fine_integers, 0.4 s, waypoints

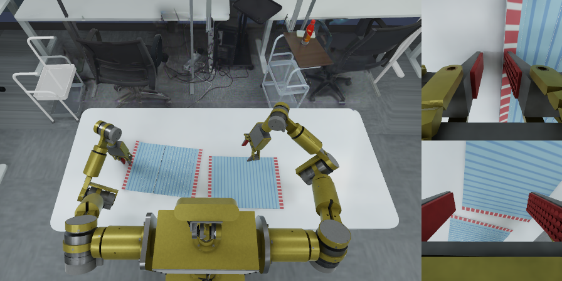R 462 -195 192, -8 27 -96, -97 -25 1, 82. L 476 455 29, -2 -7 -100, -10 -99 7, 26. Camera -111 -1 1320, 49 -1 -87, 1 -100 2
46218,-19478,19238,-23334,18107,3393,8151,47623,45515,2905,30706,-1623,-250,2596

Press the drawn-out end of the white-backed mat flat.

46226,-19471,19218,-23331,18110,3391,8284,47618,45583,2609,31096,-1601,-256,2721
